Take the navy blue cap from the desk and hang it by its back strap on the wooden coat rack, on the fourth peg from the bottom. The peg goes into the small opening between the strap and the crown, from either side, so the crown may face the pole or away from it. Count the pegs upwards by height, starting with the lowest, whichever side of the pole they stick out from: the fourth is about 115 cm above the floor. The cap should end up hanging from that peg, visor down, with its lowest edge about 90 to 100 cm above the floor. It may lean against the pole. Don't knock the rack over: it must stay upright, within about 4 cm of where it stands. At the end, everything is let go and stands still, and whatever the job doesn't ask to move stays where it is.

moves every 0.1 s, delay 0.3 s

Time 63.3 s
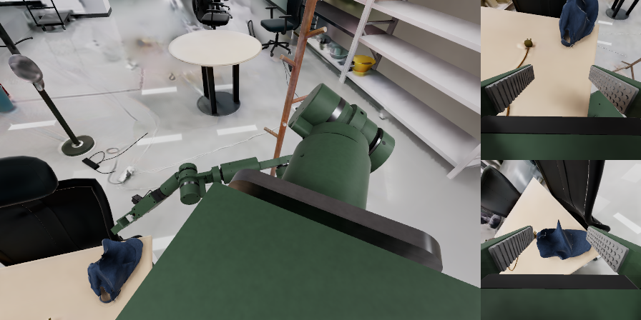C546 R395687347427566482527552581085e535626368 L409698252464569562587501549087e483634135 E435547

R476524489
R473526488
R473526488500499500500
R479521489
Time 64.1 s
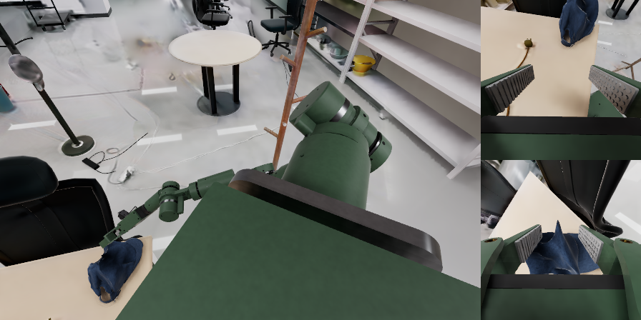C546 R379704341427566482527552581063e517627359 L409698252464569562587501549087e483634135 E435547

R496508495
R498504498
hold
hold
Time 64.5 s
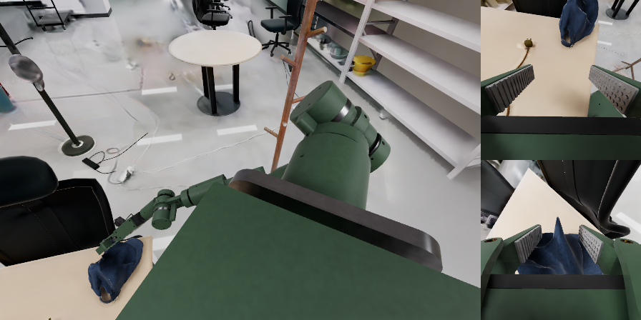C546 R375709338427566482527552581064e512626355 L409698252464569562587501549087e483634135 E435547

hold
R500500499501499500460
R500500499501500500460
R500500500500500500460
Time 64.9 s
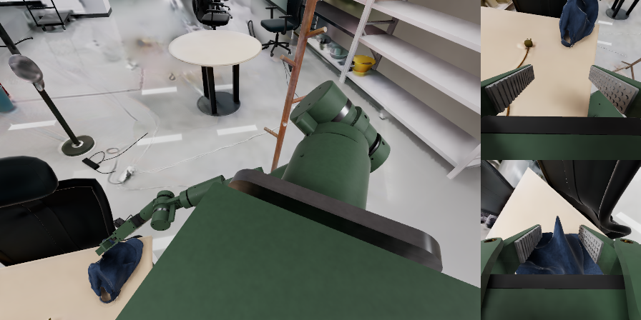C546 R375710338427566482527552581064e511626355 L409698252464569562587501549087e483634135 E435547

R501501500500500499467
R501501500500500499482
R501501499500499500486
R501501500500500500486
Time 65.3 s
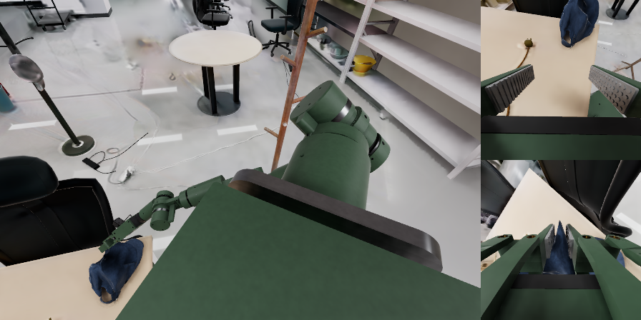C546 R375709338427566483527551581015e511626355 L409698252464569562587501549087e483634135 E435547

R501501500500500500486
hold
hold
hold
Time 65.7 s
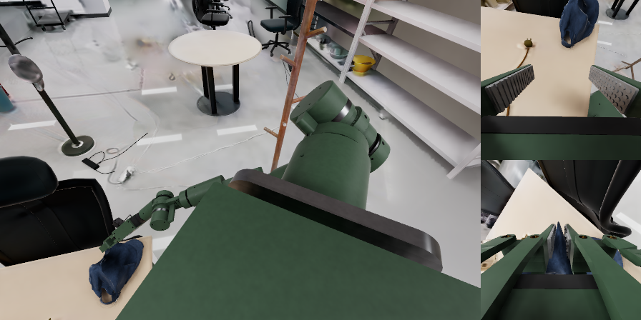C546 R375709338427566482526552581015e511626355 L409698252464569562587501549087e483634135 E435547

hold
R501496500
R502492500
R503482500
R503472500
R503468501
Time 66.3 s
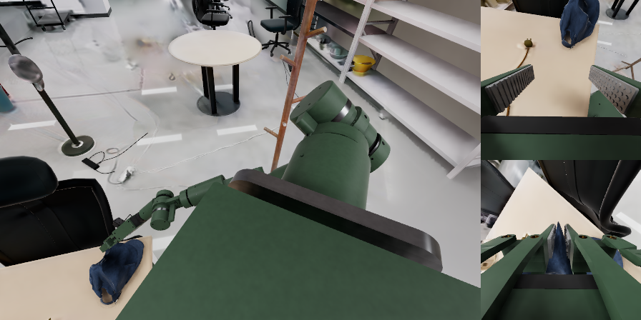C546 R376708338427566482526552582014e513626356 L409698252464569562587501549087e483634135 E435547

R503466501
R503471501
R502477500
R501485500
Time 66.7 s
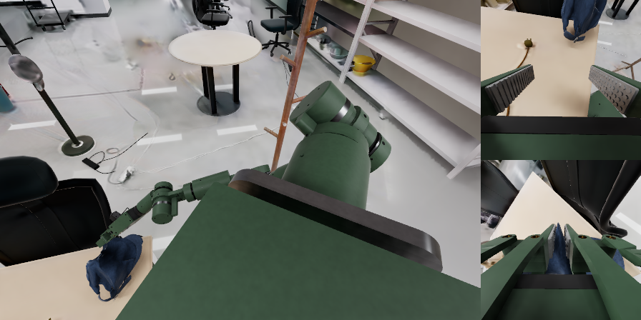C546 R377694338427566482527552581014e517626359 L409698252464569562587501549087e483634135 E435547

R500491500
R500496500
hold
hold
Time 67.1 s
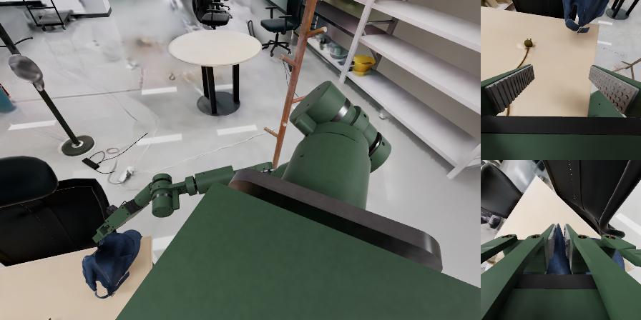C546 R378688338427566482527552581013e519626361 L409698252464569562587501549087e483634135 E435547

hold
R505499502498501500490
R511498503496503501490
R523496506492506502490
R534495508489508503490
R544495511486511503490
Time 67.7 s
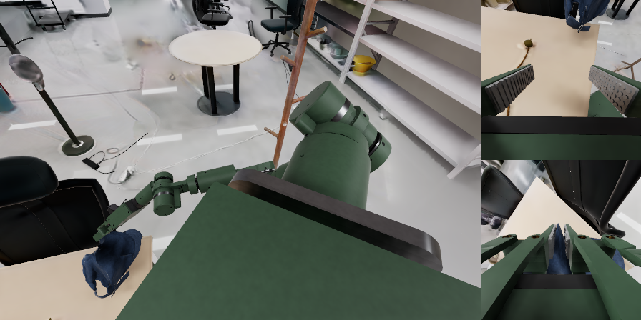C546 R380687338426565482528554579013e524627361 L409698252464569562587501549087e483634135 E435547

R552494512482513504490
R555493513482513504490
R556494514482513503490
R555494514482514502490
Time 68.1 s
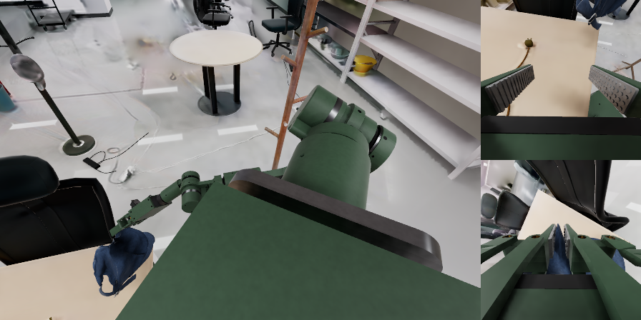C546 R398682343419555481535573559013e546629360 L409698252464569562587501549087e483634135 E435547

R555495514483514501490
R555494514484515501490
R555494515484515501490
R555494515483515501490
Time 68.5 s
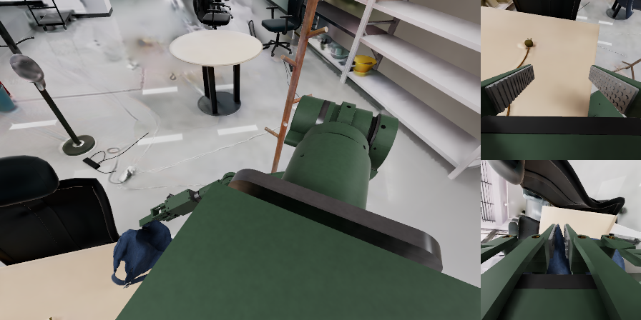C546 R422678350412546485541587529013e574625354 L409698252464569562587501549087e483634135 E435547

R555495515484516500490
R554495514485517501490
R553495514485518501490
R551496515485518500490
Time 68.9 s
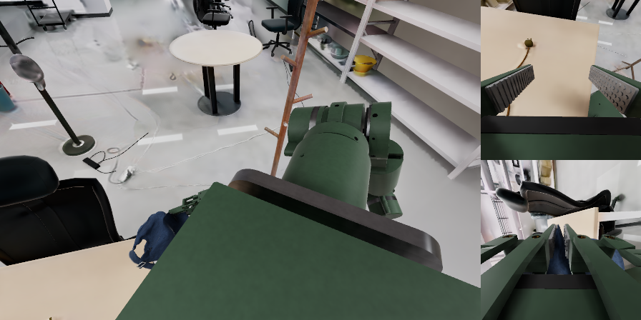C546 R446675357409541496541591496012e596613346 L409698252464569562587501549087e483634135 E435547

R549495515485518501490
R549495515486518502490
R550496514487519501490
R550496514488519502490e517466483
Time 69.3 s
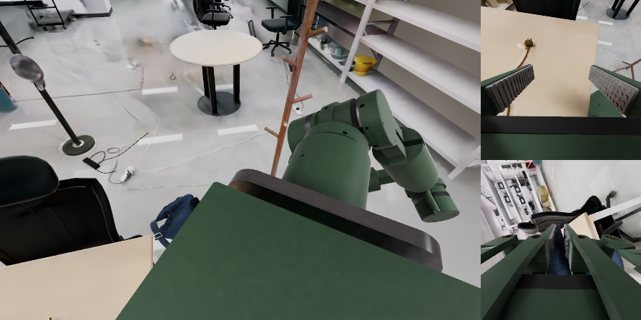C546 R469671365409539513532587463012e611597338 L409698252464569562587501549087e483634135 E435547

R550495517489520503490
R551496516491520503490
R551495518492521504490
R551495518492521504490
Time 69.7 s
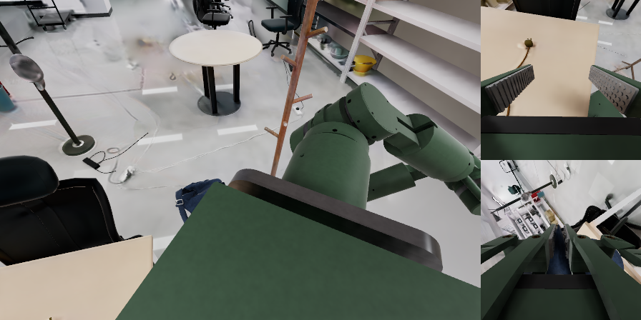C546 R491669373414540533513579440012e618582332 L409698252464569562587501549087e483634135 E435547

R552495519493522505490
R552495520495521505490
R552495520497520505490
R552495522499518506490
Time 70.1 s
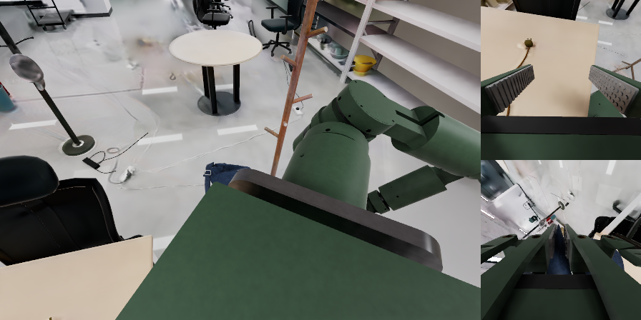C546 R515666382427538556485571432013e621572324 L409698252464569562587501549087e483634135 E435547

R551495522501517506490
R550495523503516505490
R551495524503515505490
R550495525505513505490
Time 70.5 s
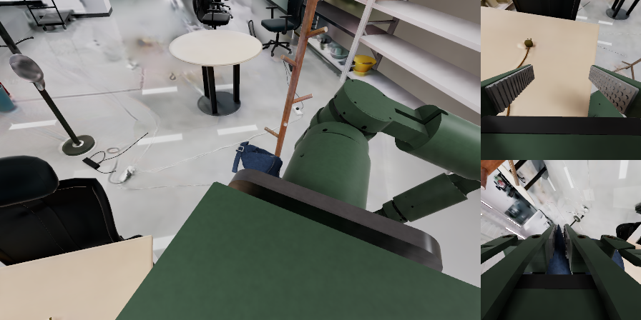C546 R539663391443533575459568439013e621569316 L409698252464569562587501549087e483634135 E435547

R549495525506511504490
R548495527506510503490
R548495528507508502490
R547496529508506501490
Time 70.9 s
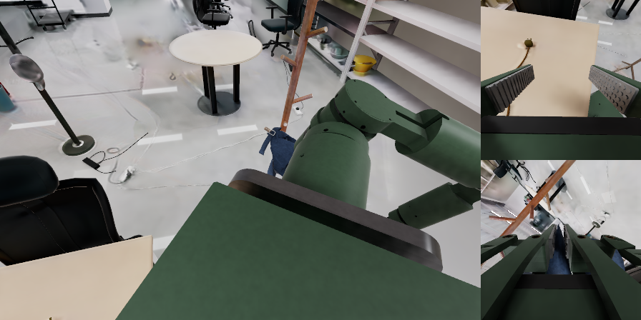C546 R562661402457523588442568454013e620572313 L409698252464569562587501549087e483634135 E435547

R546496530508505500490
R544496532508503499490
R543496534508502499490
R536497540507502500490
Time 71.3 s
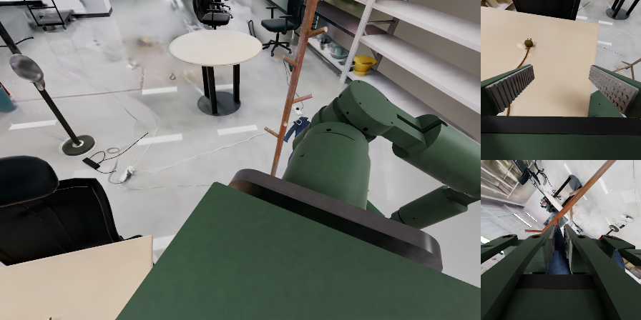C546 R584658415467511594437571469012e620578316 L409698252464569562587501549087e483634135 E435547

R530498546505502499490
R521498550
R514499553
R510499549
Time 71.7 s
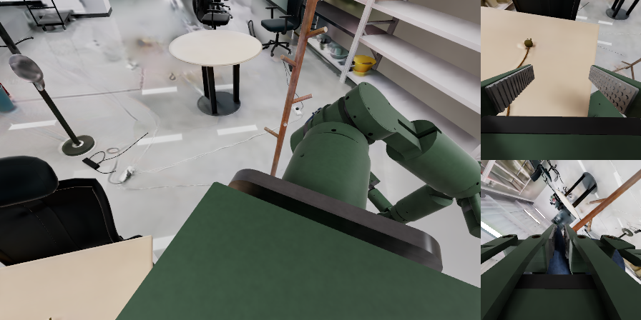C546 R601657432470502595437575478012e618586325 L409698252464569562587501549087e483634135 E435547

R506500545
R502501536
R500502528
R500502518
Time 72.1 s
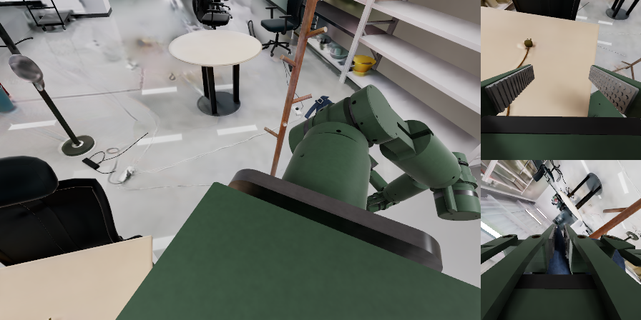C546 R607658453470502595437575479013e615591336 L409698252464569562587501549087e483634135 E435547

R499500511
R499500505
hold
hold
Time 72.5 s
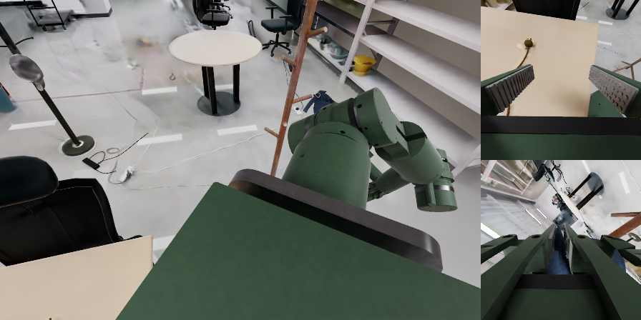C546 R607658462470502595437575479013e613594342 L409698252464569562587501549087e483634135 E435547

hold
R496500503
R491500506
R488499508
R486500509
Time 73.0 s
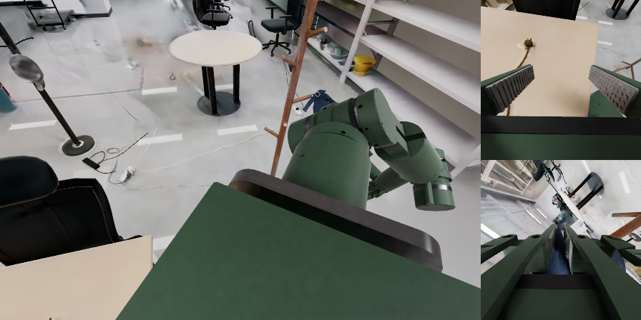C546 R606658463470502595437575479013e612595343 L409698252464569562587501549087e483634135 E435547

R487502506
R489504503
R490505502
R489506502
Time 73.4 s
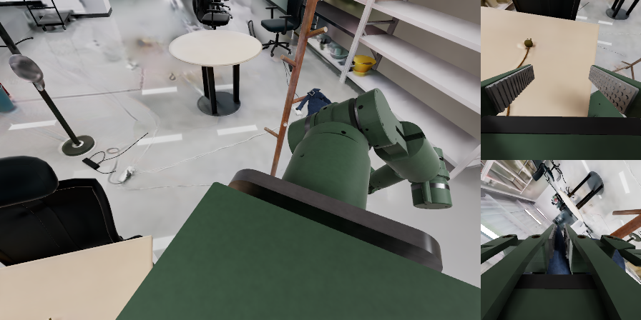C546 R600659466470502595437575479013e612595344 L409698252464569562587501549087e483634135 E435547

R489506502
R490506502
R490506503
R490507503
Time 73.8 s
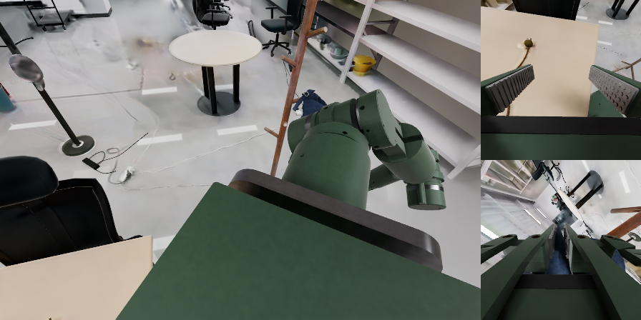C546 R596661467470502595437575479013e610598345 L409698252464569562587501549087e483634135 E435547

R490509502
R489510502
R491509502
R494507502
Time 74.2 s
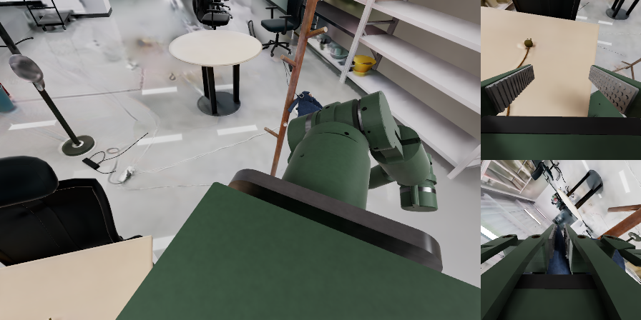C546 R591665469470502595437575479013e608601346 L409698252464569562587501549087e483634135 E435547

R497503501
hold
hold
hold
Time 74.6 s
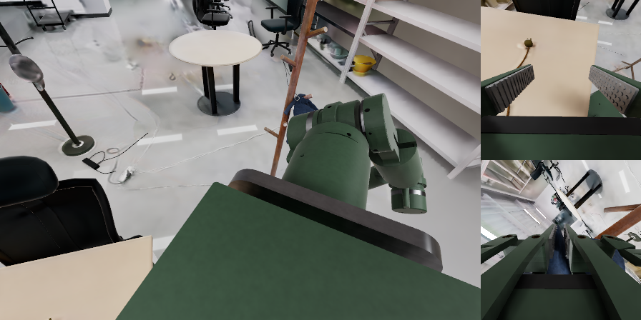C546 R589668469470502595437575479013e606604346 L409698252464569562587501549087e483634135 E435547

R500500500500500500540
R500500500500500500540
R500500500500500500534
R500500500500500500514
hold
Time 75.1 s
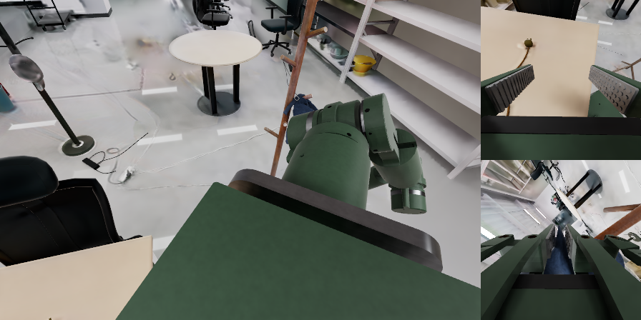C546 R589668469470502595437575479038e606604346 L409698252464569562587501549087e483634135 E435547

hold
hold
hold
R502500496
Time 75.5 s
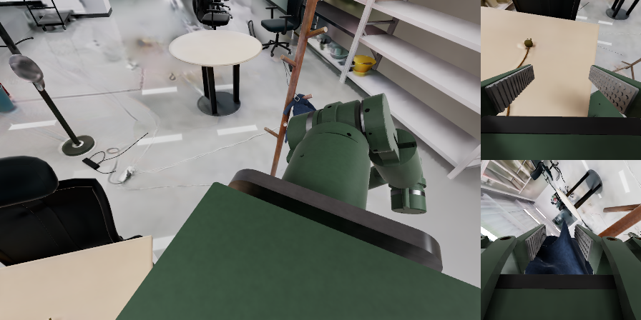C546 R589668469470502595437575479050e606604346 L409698252464569562587501549087e483634135 E435547

R504501493
R508503484
R512504476
R514503468
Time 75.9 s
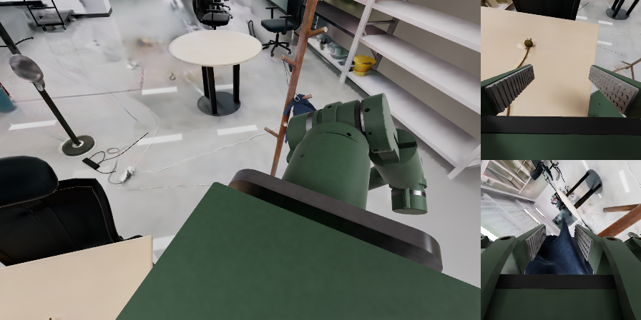C546 R589668468470502595437575479050e606603345 L409698252464569562587501549087e483634135 E435547

R515502462
R514502464
R513502467
R510502474
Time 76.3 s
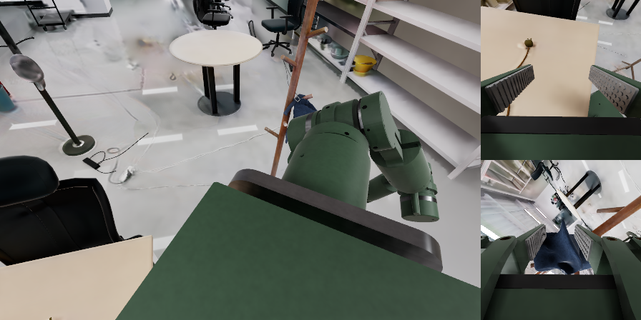C546 R595669454470501595437575479050e609602338 L409698252464569562587501549087e483634135 E435547

R508501480
R505500487
R503501492
R501500496
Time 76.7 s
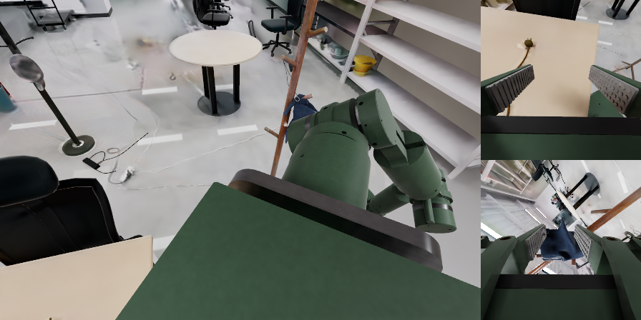C546 R599669442470502595437575479050e610601332 L409698252464569562587501549087e483634135 E435547

hold
hold
hold
hold
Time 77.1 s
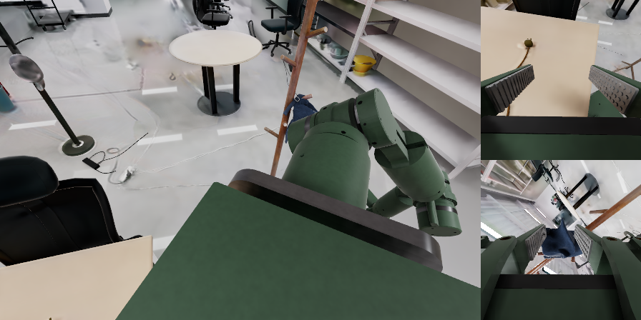C546 R600669440470502595437575479050e611600331 L409698252464569562587501549087e483634135 E435547

hold
hold
hold
hold
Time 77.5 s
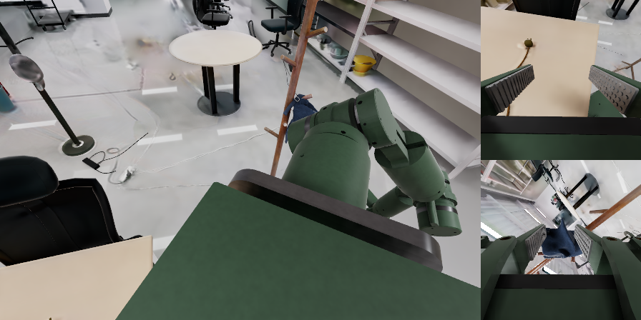C546 R600669440470502595437575479050e611600331 L409698252464569562587501549087e483634135 E435547

hold
hold
hold
hold
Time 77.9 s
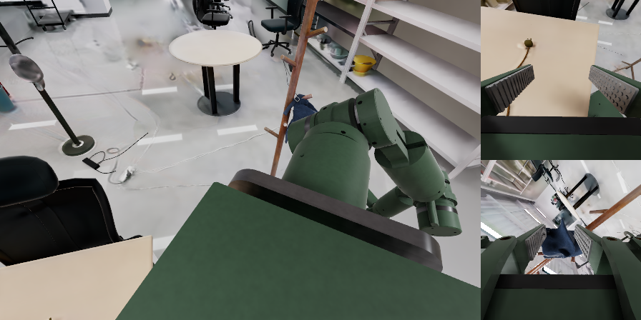C546 R600669440470502595437575479050e611600331 L409698252464569562587501549087e483634135 E435547

hold
hold
hold
hold
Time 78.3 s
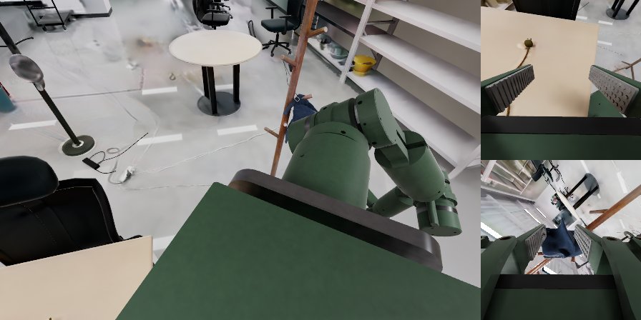C546 R600669440470502595437575479050e611600331 L409698252464569562587501549087e483634135 E435547

done
